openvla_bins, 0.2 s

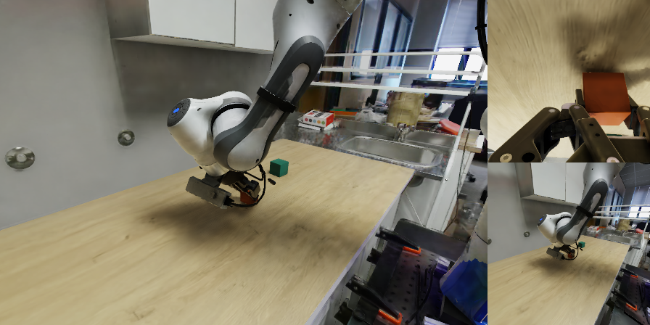R 17 94 723, 43 56 71, -74 -24 63, 39. Camera 374, 2 -93 -36

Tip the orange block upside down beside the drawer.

128 128 128 128 128 128 1
